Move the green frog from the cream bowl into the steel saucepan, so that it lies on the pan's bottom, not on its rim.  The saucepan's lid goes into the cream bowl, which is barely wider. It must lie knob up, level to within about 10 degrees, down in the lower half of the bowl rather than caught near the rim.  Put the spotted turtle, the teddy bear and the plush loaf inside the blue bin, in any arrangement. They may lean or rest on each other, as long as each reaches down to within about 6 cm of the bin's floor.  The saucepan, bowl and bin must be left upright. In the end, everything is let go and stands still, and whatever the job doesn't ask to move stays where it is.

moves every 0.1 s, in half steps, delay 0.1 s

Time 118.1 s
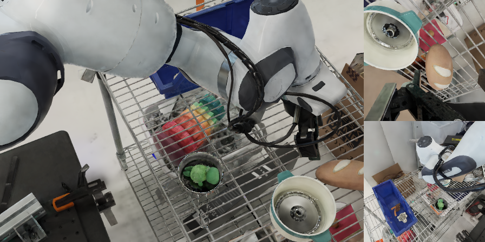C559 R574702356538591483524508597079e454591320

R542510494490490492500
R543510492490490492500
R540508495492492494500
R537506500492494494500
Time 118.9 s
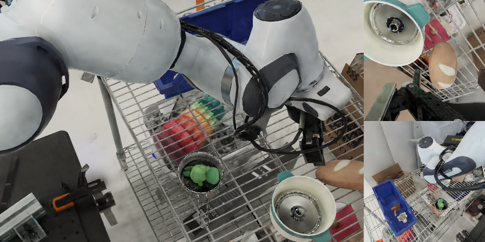C559 R576703354539590482521510597079e455592319

R530502507496498493500
R527498508499498494500
R519490510
R512488509
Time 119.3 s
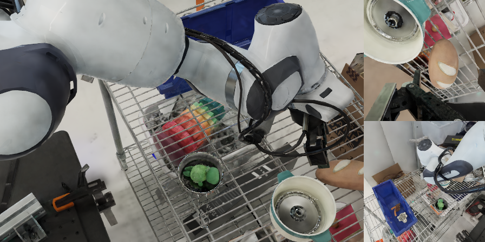C559 R579705354541589481519512597079e456595320

R506488507
R499492502
R496498499
R493500496
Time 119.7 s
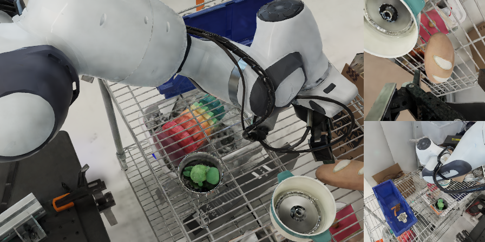C559 R581703355543589481518512598079e457596320

R493500496
R493500496
R493500496
R493500497
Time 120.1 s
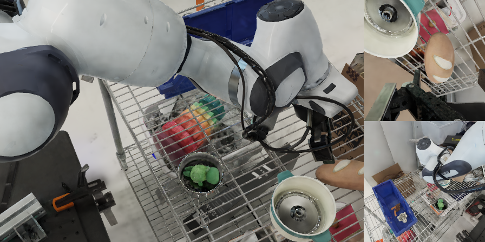C559 R581703355543589481519511598079e457596320

R493500497
R493500497
R493500497
R493500497
R496498499
R496496501
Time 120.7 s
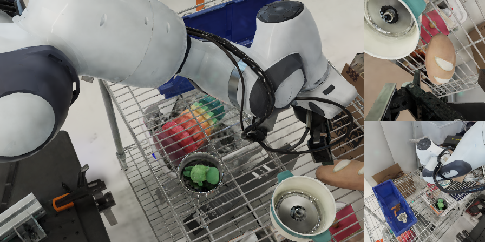C559 R580704355542589481519512597079e457596320

R496496501
R496496501
R502500500
R508508498500498498500
R522524497501496498500
R535540494503494495500
R551564490503494493500
R560580492503492493500
R557574499503490495500
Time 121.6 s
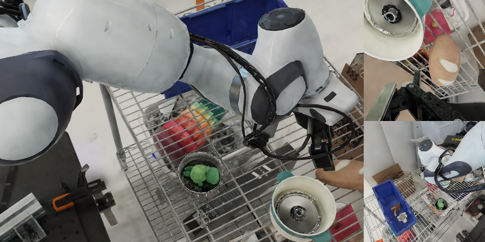C559 R582707352542588481520512597079e458598319

R557570507503490495500
R554562512503490495500
R553556514503492495500
R545544516503492495500
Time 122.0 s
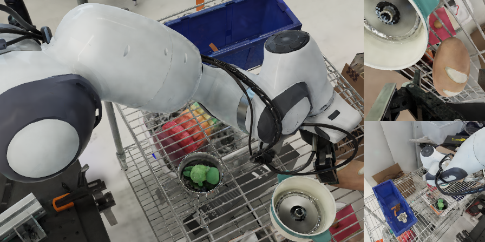C559 R586715349543588481519512597079e461605318

R541542515503492497500
R537538516503492497500
R536536514504492499500
R532534513504492499500
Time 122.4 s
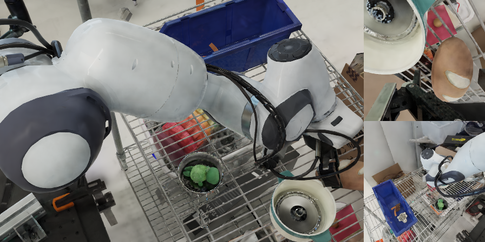C559 R589719349544588481519512597079e463611318

R523532511502492501500
R514532509503494503500
R508530508501494506500
R506526509501494506500
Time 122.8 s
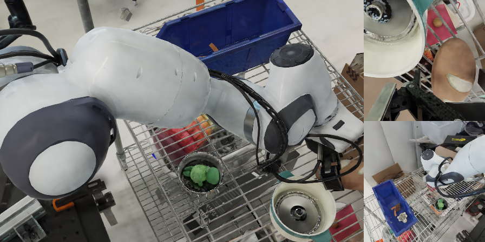C559 R590721348544588481519512597079e464613317

R509522510501494504500
R511520512501494504500
R511520512503494503500
R513518511503494503500
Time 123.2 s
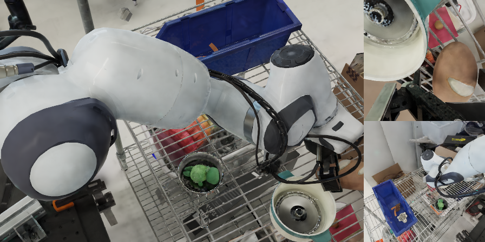C559 R589722348543588480519513597079e464613317

R513518511502494501460
R515514513502494501460
R516506515504496499460
R514498517504498499460
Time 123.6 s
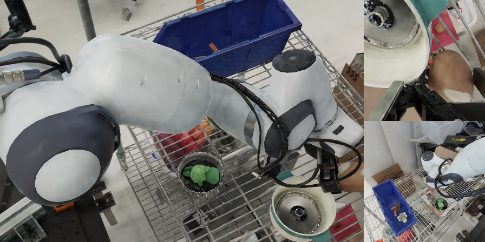C559 R589725348542589481517513598062e465615316

R510492514504500499460
R502498510502500500460
R499498504500500500460
R500496500500500500460
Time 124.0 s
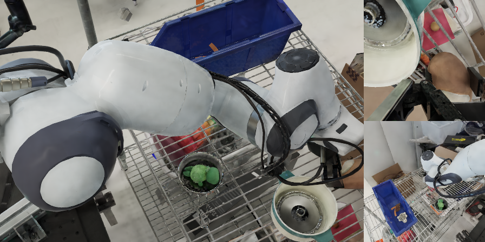C559 R591725350542589483516512598052e466618316

R500494498
R498494499
R497496497
R497496497
R497496497
R497496497
R497496497
R497496497
R497496497
R497496497
R498496499
R496496499
R495498497
R495500497
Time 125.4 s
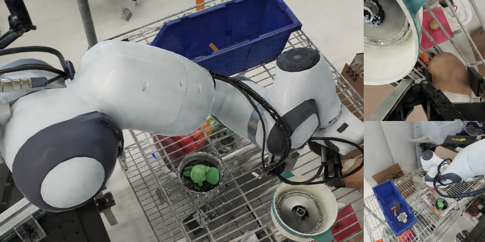C559 R591724350542589483516511598052e466618316

R495500497
R496500499
hold
hold
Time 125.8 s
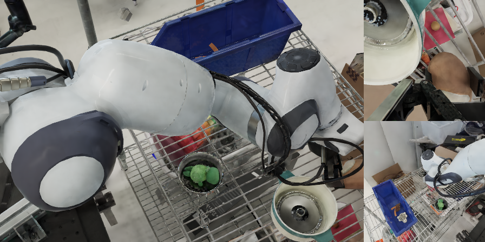C559 R591724349542589483516512598052e466617316

hold
R499500504
hold
hold
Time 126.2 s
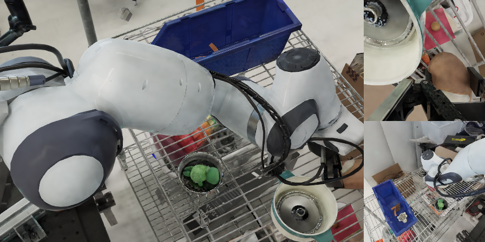C559 R590724349542589483516512598052e466617316

hold
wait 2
R498492499
R495484495499500502490
R484460500497500505490
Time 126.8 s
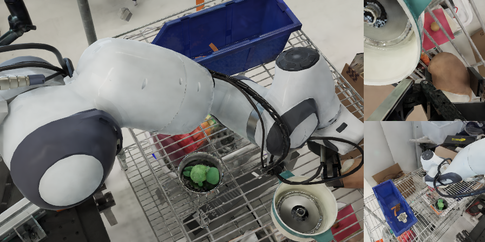C559 R590724350542589483516512598052e465616316

R472440503496500507490
R450422522496496511490
R431412539497492515490
R419422550497488515490
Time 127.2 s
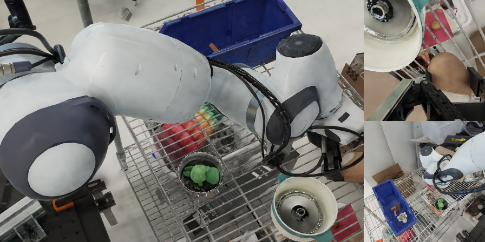C559 R588717352540590482515513598052e463610317

R414436555498488517490
R415450551499488515490
R438470533498492511490
R441472530498490511490
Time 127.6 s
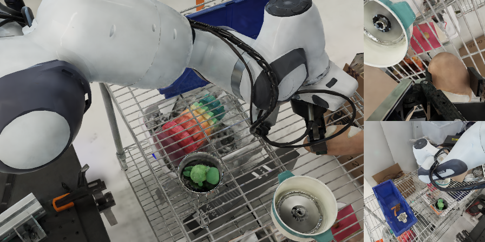C559 R575706362534593484507514599052e458598319

R441470530498490511490
R435464540499488513490
R450468532500492510490
R447464535500492510490
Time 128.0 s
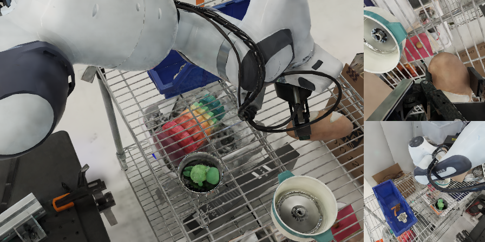C559 R568703368530594485501515599052e455593320

R445462538500492510490
R438462543501490512490
R451468534500492510490
R449466537500492510490
